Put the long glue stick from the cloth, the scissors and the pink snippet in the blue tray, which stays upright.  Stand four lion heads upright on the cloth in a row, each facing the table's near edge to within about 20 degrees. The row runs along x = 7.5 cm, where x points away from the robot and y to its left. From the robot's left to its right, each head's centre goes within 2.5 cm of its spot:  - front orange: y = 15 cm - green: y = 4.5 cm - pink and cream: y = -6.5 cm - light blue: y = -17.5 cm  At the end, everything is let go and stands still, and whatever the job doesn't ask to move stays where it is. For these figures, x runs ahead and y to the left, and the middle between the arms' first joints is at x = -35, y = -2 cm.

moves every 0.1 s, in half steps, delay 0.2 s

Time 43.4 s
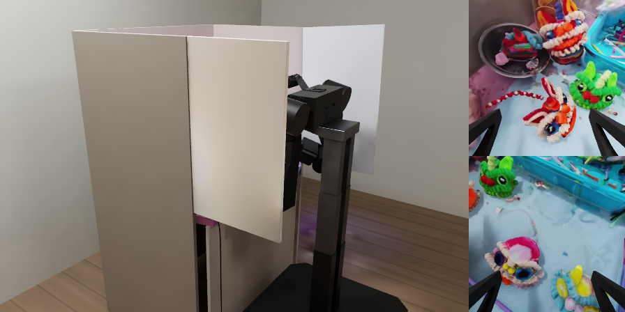C520 R508675727436575517522497597098e611670726 L463676676420560504504499600099e541679620

R498492497e498500501 L500500510e461498487
R499494498e498500501 L491506494e462498478
R499494498e498500501 L493502500e461496484
R498494497e497500500 L496498508e461494487
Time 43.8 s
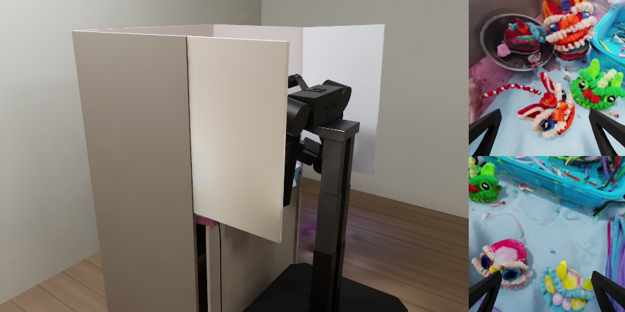C520 R509674730436574520527498596098e612671725 L464677679423563503502498600099e536678622

R511480532502522506500 L505512516496482491500
R512482533502522506500e502504493 L503514510496480491500e480488534
R504488512501508504500e502502496 L508512521501492492500e474490519
Re499500498 L503502508e465494489
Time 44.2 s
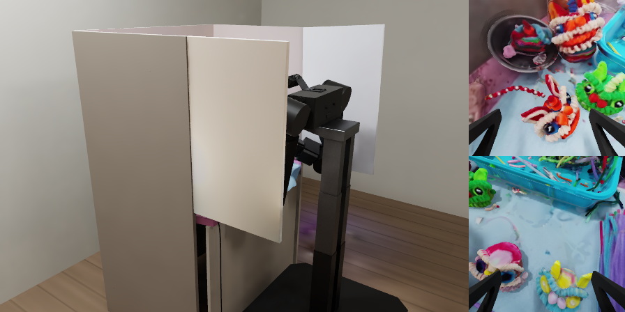C520 R511671734436572527536497593098e612671725 L464678681425566495494500600099e531677622

Re499500498 L496504495e460496480
R514486532501522504500 L495512496498484501500
R512486531501522504500e500504490 L496510501500486500500e486492515
R505492511498508504500e501504494 L504512509499494496500e480492507
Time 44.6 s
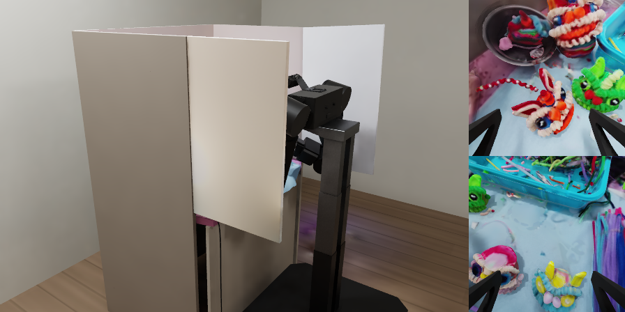C520 R512671736437571530540497591098e613671724 L464678681425565493490500600099e528676625

R499498498e500502497 L505504504e470494492
R514484532499520506500 L499510506501486502500
R519476550501532509500 L492510496500484503500
R518476549501530509500 L500514503499494496500
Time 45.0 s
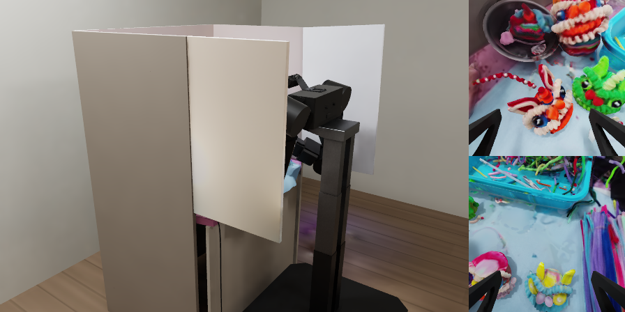C520 R513669740438570535548498588098e612672723 L464680682426566489485500599099e526674627

R507490520501514504500 L505502504
R502494506 L504500502
L504498502
L504498502
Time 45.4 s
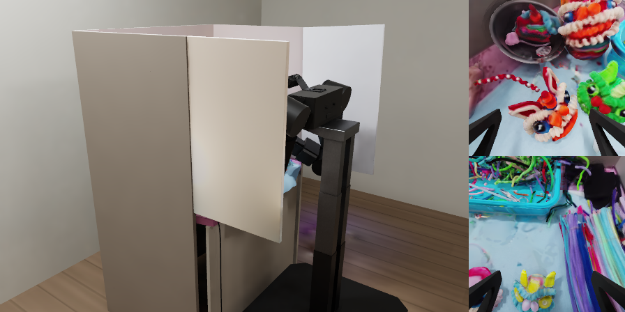C520 R515666745440567544558499581098e612672721 L464681682426566486482502598099e525674628

hold
hold
hold
hold
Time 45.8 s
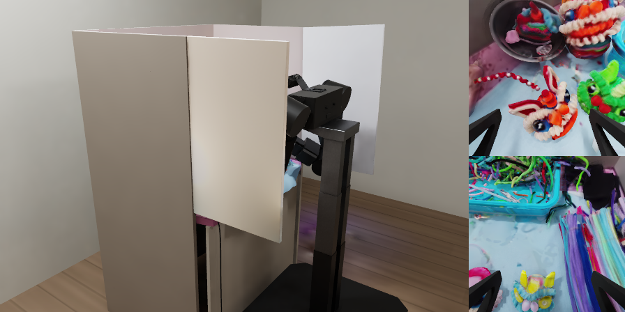C520 R515666745440567544558499581098e612672721 L464681682427567486481501598099e525674628

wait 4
L497522502501500494500
L492542506502500489500
L484558502500500483500e504500505
L477562489498500484500e504502499
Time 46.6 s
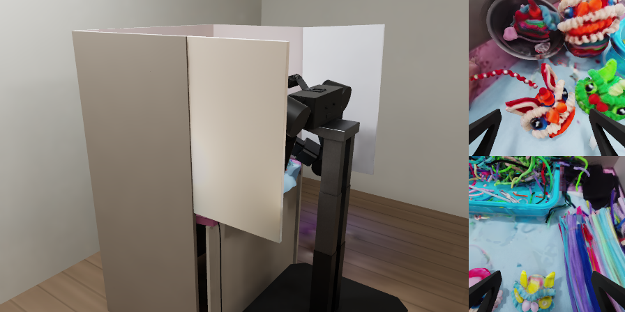C520 R515666745440567544559499581098e611673721 L465684684430570488482498598099e525673628

L487560485501494482500
L495548494499498486500
L495528496500500493495
L495510494499498498495
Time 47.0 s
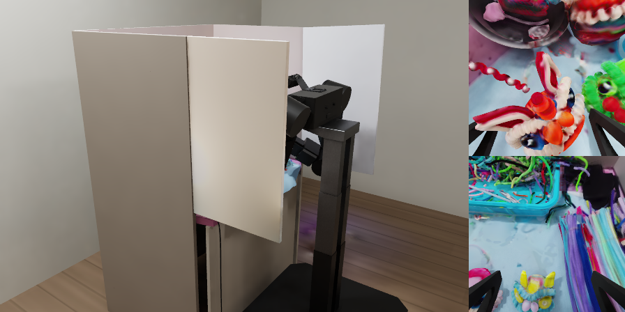C520 R515666745440567544559499581098e611673721 L462694684437576489483500598099e524673629

L498508494500498497491
L498506494500498497491
L498506494500498497491
L497506492499498498491
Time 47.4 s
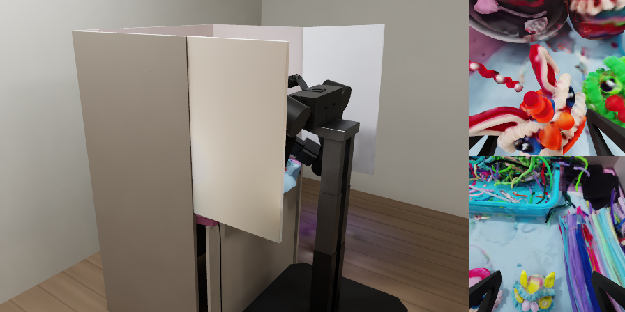C520 R515666745440567544559499581098e611673721 L461694684436576489483500598086e524673629

L499506496499500498491
L498504497499500498491
L499504496499500498491
L498502497500500500491
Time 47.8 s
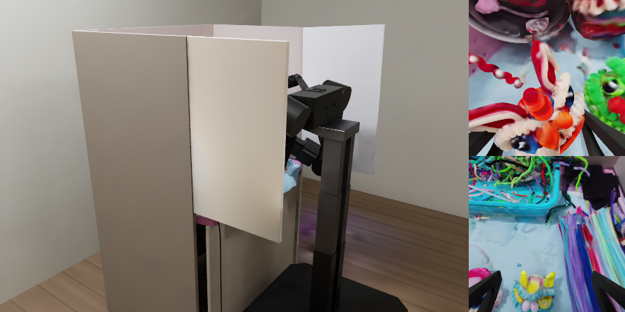C520 R515666745440567544559499581098e611673721 L461695683437577489482500598075e524673629

L498502497500500500495
L500504497499500498495
L499486498500514500495
L500470500500530500505
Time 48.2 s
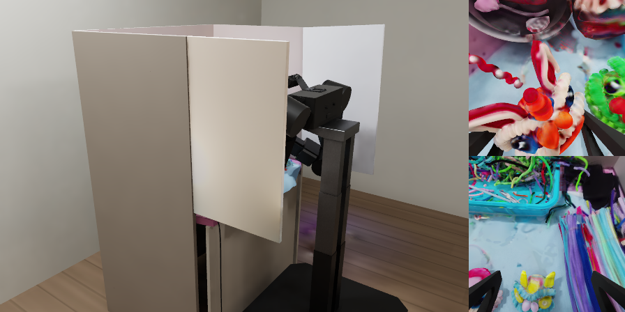C520 R515666745440567544559499581098e611673721 L461695683437577489482500598075e523673627

L501458492502536503500
L514458492505536504500
L524464485505538504500
L529466482505538504500
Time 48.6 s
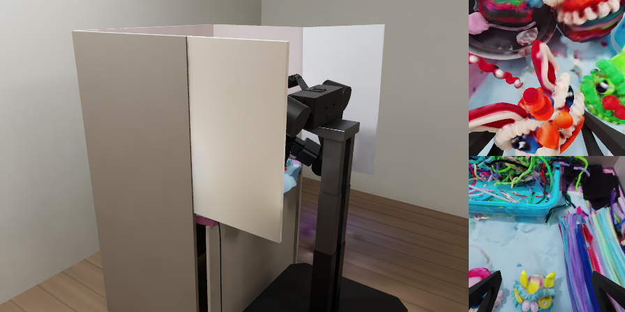C520 R515666745440567544559499581098e611673721 L459690682437578501504502600075e519674619

L523472481504528505500
L522478489505520504500
L522480499506518501500e517508475
L524484495503518500500e520508473
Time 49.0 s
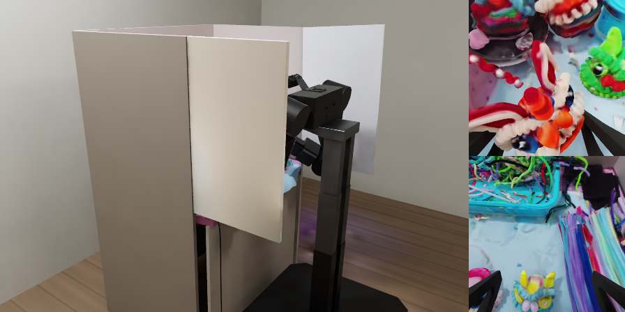C520 R515666745440567544559499581098e611673721 L462687678438577514523501597075e517675607

L520488490504514499500
L512488493506508501500
L506488495
L511494502
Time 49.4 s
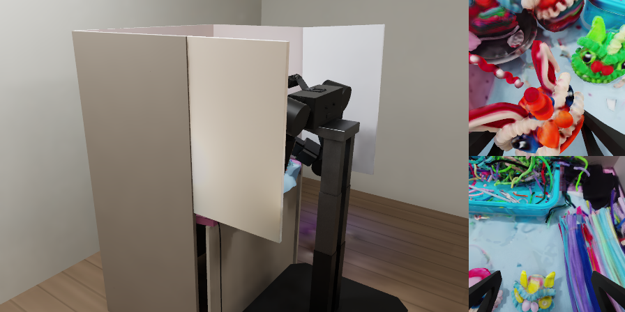C520 R515666745440567544559499581098e611673721 L464685677440577519532502595075e518676603

L512496503
L512496503
L511496502
L510496503
L505496504
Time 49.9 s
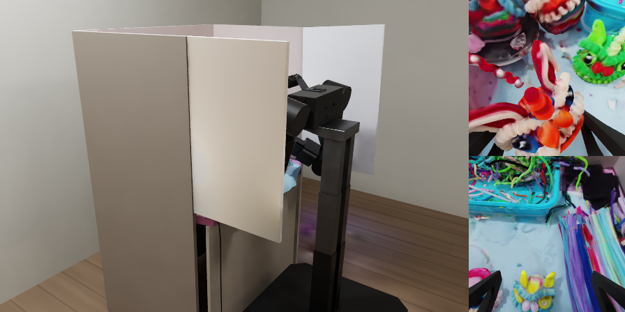C520 R515666745440567544559499581098e611673721 L465685677440577520533501595074e518676602

L504498502
hold
hold
hold
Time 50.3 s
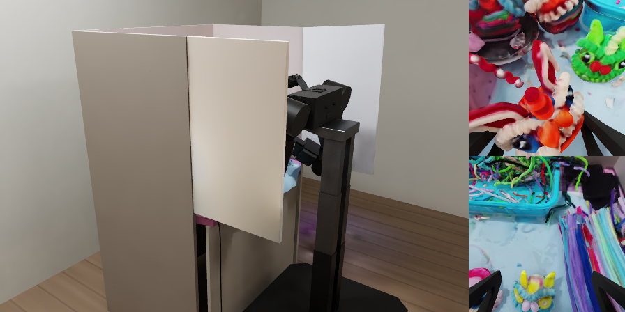C520 R515666745440567544559499581098e611673721 L465685677440577521533500594074e519676602

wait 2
L500500500500502500500e499500498
L498502501497504500500e500500497
L497506500496508498500e503502498
L493508498496510495500e506502495
L492512496495512494500e510504493
L490512497495516494500e511504495
L494514499497518492500e514504495
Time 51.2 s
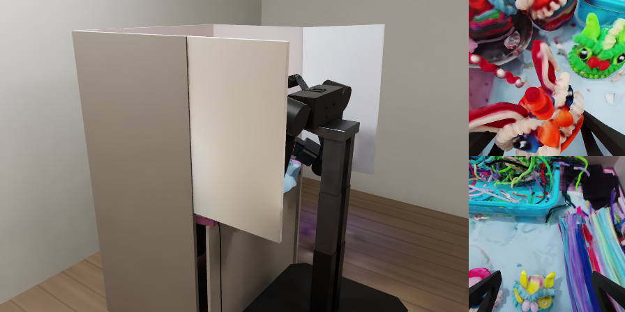C520 R515666745440567544559499581098e611673721 L464686677443579523541502591074e520676601

L495514496497520492500e518506494
L497514500499524491500e519506496
L498514497500524493500e521506495
L499512496500524493500e521506495
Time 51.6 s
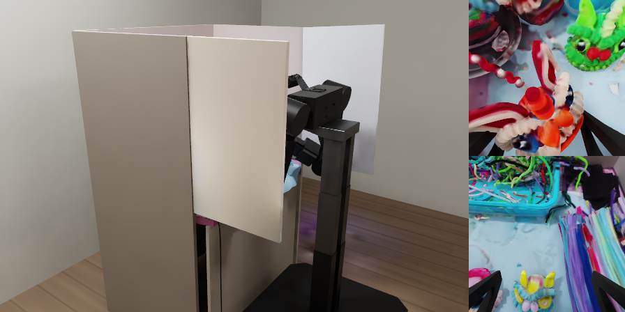C520 R515666745440567544559499581098e611673721 L464689677452582530556502583074e522677599

L502512493502526493500e524506495
L502510493505528494500e525506494
L503508488506528495500e525506494
L507506485506526498500e525506494
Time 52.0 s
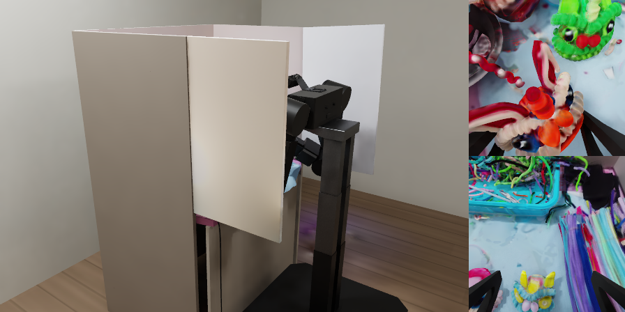C520 R515666745440567544559499581098e611673721 L464690677462583540572500569074e526678597

L508504484509526499500e526506496
L511502485509526499500e526506496
L509500481508524501500e525506497
L511498482510524503500e525504497
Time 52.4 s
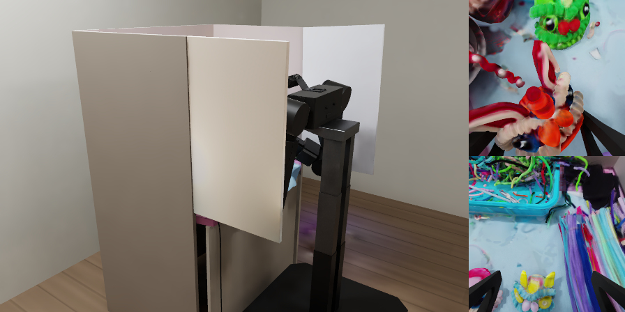C520 R515666745440567544559499581098e611673721 L466690674472581552586497552073e531679595

L513500478511520502500e525504497
L513500478511518505500e525504497
L512498479509518506500e520504497
L513496483510516503500e517502500
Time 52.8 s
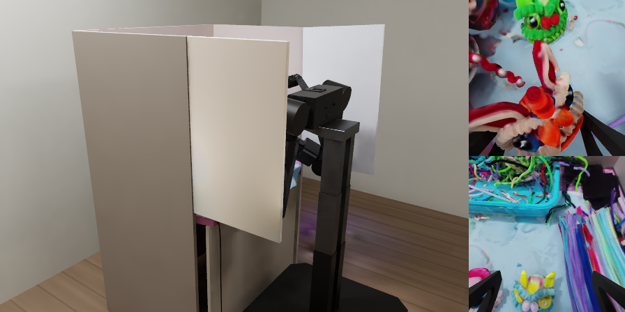C520 R515666745440567544559499581098e611673721 L469689670478576561593498536073e534680594

L508498484508512504500e514502502
L509502489505510504500e514502502
L510504490506506501500e513502501
L508502497e507502502
